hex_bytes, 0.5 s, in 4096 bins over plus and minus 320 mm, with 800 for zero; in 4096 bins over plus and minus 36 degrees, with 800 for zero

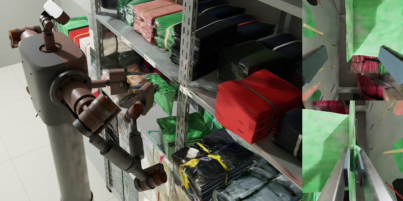R 26 1056 1603, 44 2 90, 2 -100 1, 9. L -63 1067 1691, 98 0 18, 0 100 0, 78. Camera 1378, 0 58 82, 100 0 0

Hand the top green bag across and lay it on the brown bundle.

84784E8657EC83B7E6FFF800800800800800800021
